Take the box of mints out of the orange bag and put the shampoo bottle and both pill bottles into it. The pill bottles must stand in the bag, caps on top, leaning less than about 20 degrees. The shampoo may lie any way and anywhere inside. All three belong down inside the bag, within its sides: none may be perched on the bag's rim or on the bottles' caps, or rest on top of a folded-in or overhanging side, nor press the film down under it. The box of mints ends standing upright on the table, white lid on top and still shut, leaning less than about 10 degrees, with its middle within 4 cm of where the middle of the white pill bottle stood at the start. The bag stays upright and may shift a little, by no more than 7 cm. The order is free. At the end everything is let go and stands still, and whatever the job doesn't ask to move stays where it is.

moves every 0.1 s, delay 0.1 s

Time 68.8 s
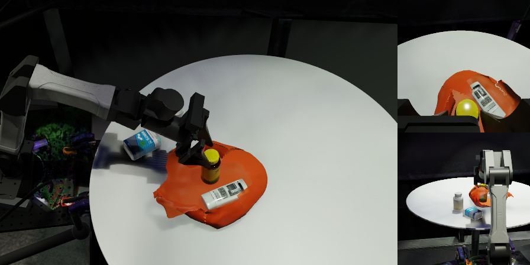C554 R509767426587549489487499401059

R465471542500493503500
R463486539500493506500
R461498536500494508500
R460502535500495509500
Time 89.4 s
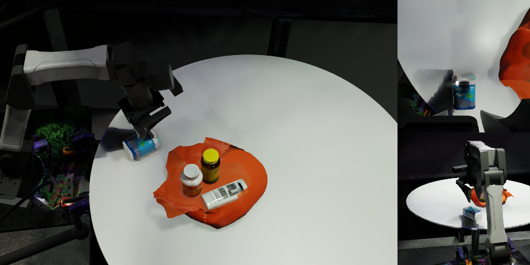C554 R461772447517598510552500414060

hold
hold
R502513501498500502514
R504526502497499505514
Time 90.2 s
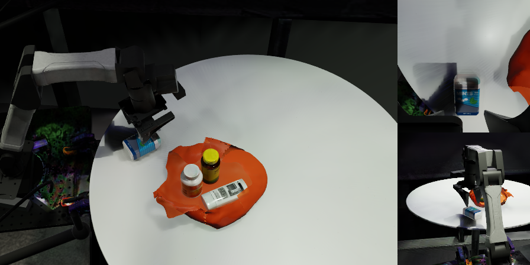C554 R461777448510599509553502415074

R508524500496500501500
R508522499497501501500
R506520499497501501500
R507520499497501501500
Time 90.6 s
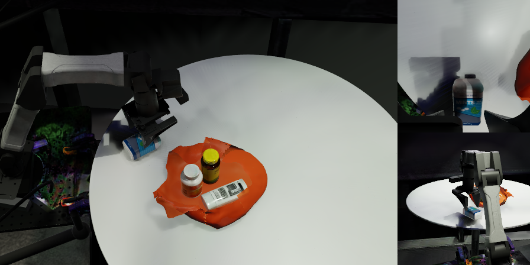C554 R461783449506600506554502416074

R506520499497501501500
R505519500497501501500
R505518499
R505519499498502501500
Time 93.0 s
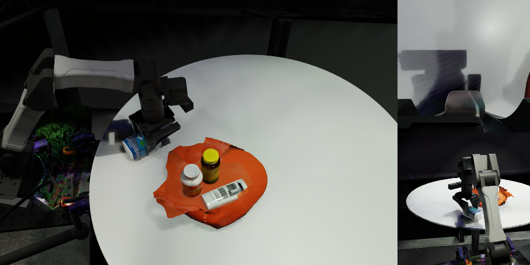C554 R463791449504600502554500416056

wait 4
R500485500503501493490
R500471500506503486490
R503464502508504480490
R510456504511505474490
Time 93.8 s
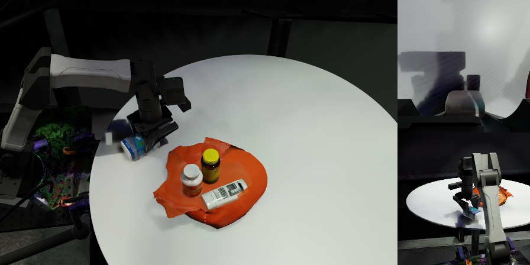C554 R462790449506600503554499416056

R519457508513506470490
R524463509514507469490
R526472511514507470490
R528476512514506470490
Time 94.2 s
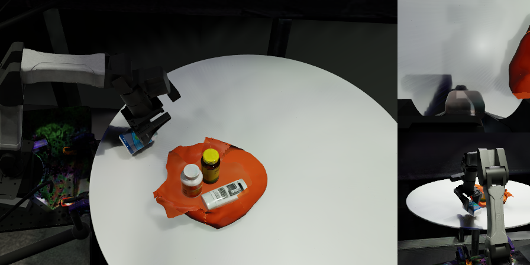C554 R463783450528596509549494413056

R531476513515506468490
R534472513515506467490
R536469513515506465490
R538466514515506465490
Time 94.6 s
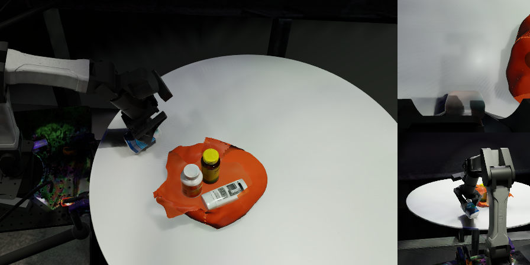C554 R466785453550585516542492410056

R537465514515506464490
R537465515516506464490
R535467515516505465490
R534468515515504466490
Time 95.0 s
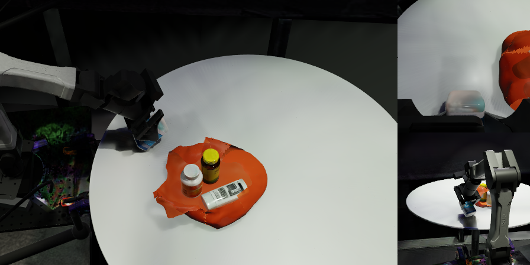C554 R473783455572567518533490406056

R532469515515504467490
R529471516514504468490
R526472516514504469490
R524473515514504470490
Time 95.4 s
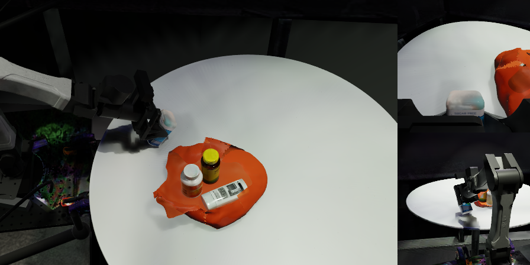C554 R479782458587545521527492404056

R519474510511503477490
R520475508510504478490
R519476506509504479490
R519477506509504479490
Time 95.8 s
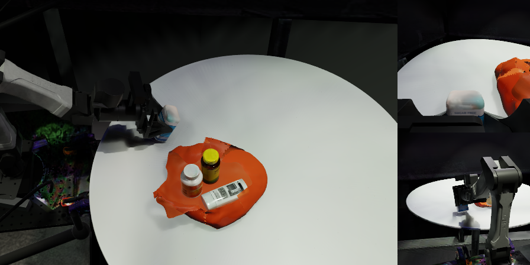C554 R483781461594527521523495403056

R518476506509504479490
R517477505508504480490
R515477505508504480490
R513477504508503481490
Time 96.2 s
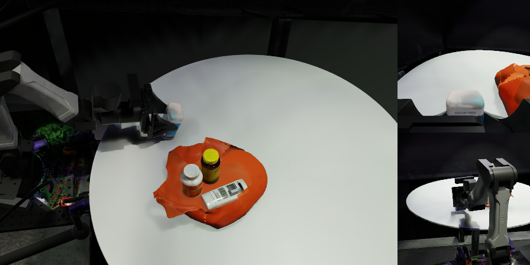C554 R486780463597512519520497402056

R510478502506503485490
R508478500505502489490
R506479500504501492490
R506480500503501493490
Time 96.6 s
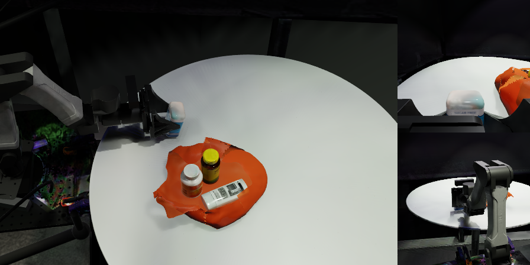C554 R488779464598503517517499402056

R505482500503500493490
R505482500503500494490
R505484501502500494490
R504488500501500496490
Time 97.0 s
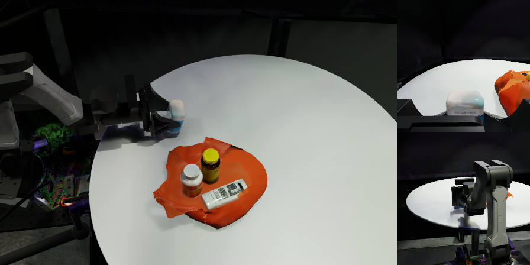C554 R488777464599500517517500401056

R504490500501500497490
R503493500
R503494500
R503495500
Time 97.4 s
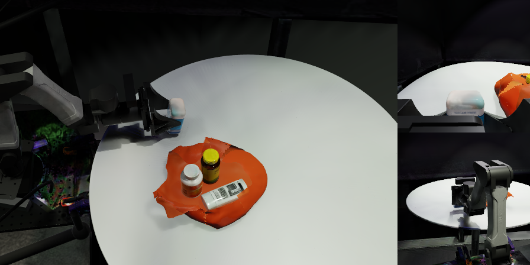C554 R489776464598497517517500401056

R502496500
R501499500
hold
hold
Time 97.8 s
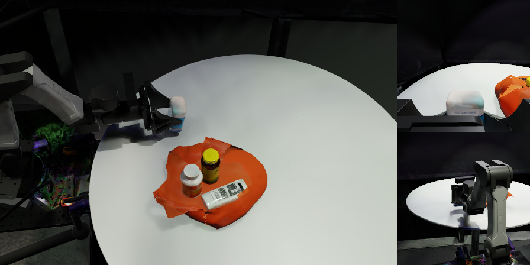C554 R489774464598496517517500401056

hold
R500506500500500499490
R500510499
R500512499500500498490
R498512499
R497511498500500498490
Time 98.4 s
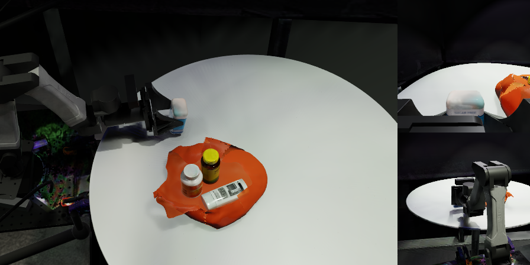C554 R491777464598495517517500401056

R495512498500501498490
R494515497
R493515497
R494513497
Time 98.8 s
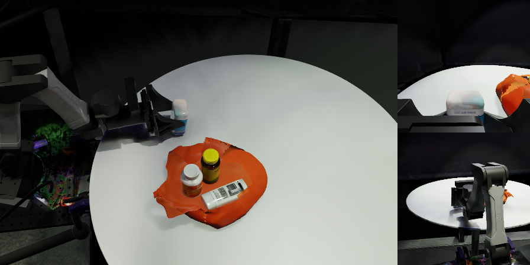C554 R491778465598492517517500401056

R494509497
R494509497
R494510497
R494511497
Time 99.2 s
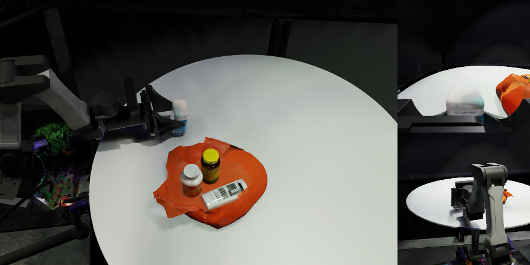C554 R491778464598490517517500401056

R494511497
R496507497
R498503498
R499503499
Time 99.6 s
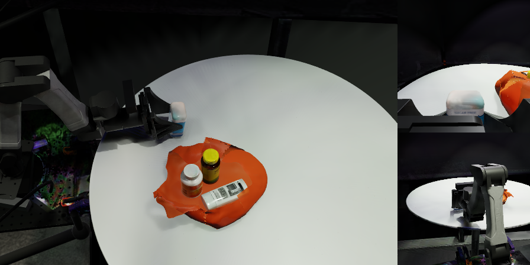C554 R490780464598492517517500401056

R500503499
R500503499
R500503499
R500503500
R500503500
R500503500
R500503500
R500503500
R500503500
R500503500500500500519
R500503500500500500519
R500502500500500500518
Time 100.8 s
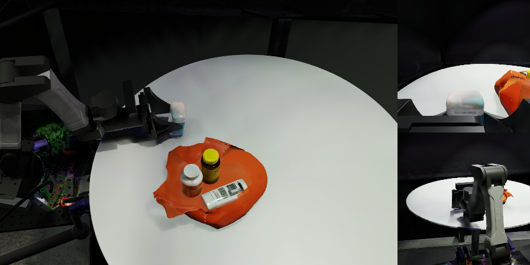C554 R490780464598492516516500401072

hold
hold
hold
hold
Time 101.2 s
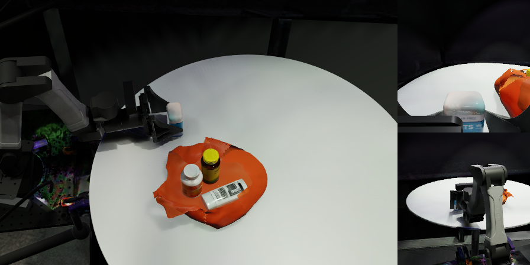C554 R490781464598492516516500401074

R486492498
R473485495
R464477494
R473469496500499497500
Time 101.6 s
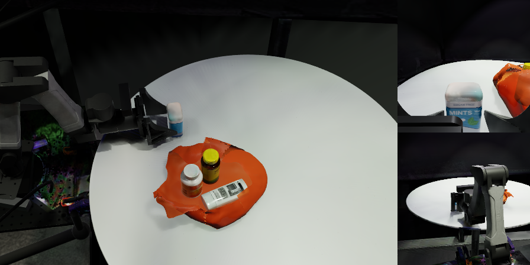C554 R484782463599495516516500401074

R479455497
R479450497
R483465498499499503500
R490483499499499504500
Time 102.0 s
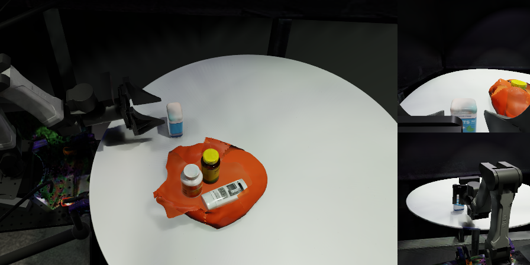C554 R477765461598487516516500401074

R499507501498499507500
R502513502498499508500
R502505502499499505500
R502502501499499503500
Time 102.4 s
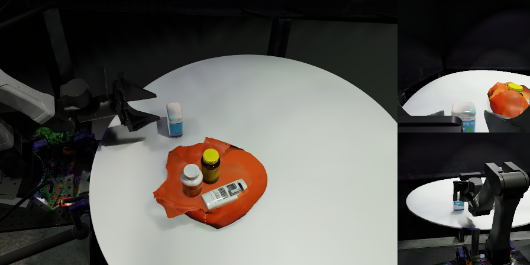C554 R475764461598489516516500401074

R502498501
R502495501
R502493500
R501494500
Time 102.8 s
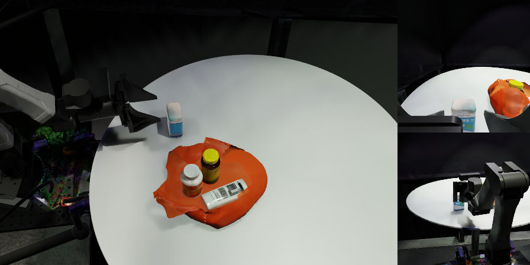C554 R475765461598493516516500401074

R500496500
R499497500
R499497500
R499497501
R499497501
R499497501
R499497501
R499497501
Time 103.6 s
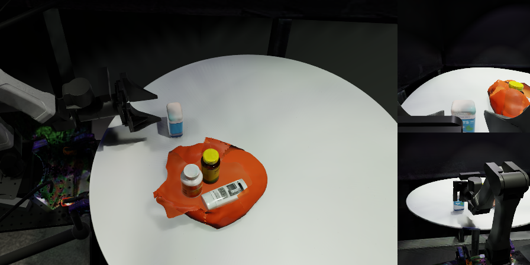C554 R476765461598492516516500401074

hold
hold
hold
hold
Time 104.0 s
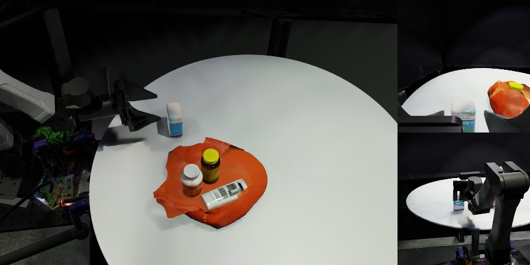C554 R475764461598492516516500401074

hold
hold
hold
